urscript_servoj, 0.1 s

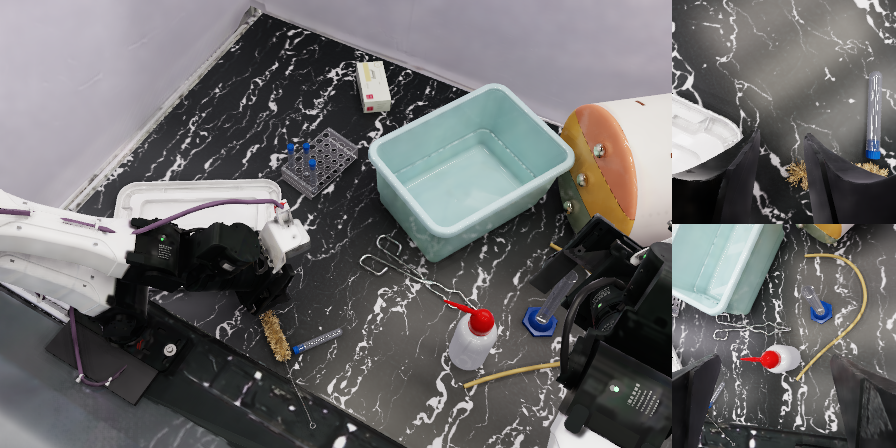R joints -3 51 75 -57 -12 16, 237 -270 330, 84 16 -53, -2 -95 -31, 89. L joints -55 51 19 -11 -16 -16, 167 120 60, 63 -44 -64, -56 -83 2, 35. Camera -191 -185 975, 46 27 -85, 50 -87 0
servoj([-0.0491, 0.8955, 1.3135, -0.9943, -0.2084, 0.2755]) # right
rq_move(2) # right
servoj([-0.9652, 0.8974, 0.3269, -0.1869, -0.2770, -0.2772]) # left
rq_move(156) # left

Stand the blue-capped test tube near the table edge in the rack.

servoj([-1.1557, 1.0157, 0.4278, -0.2506, -0.4346, -0.4583]) # left
rq_move(158) # left
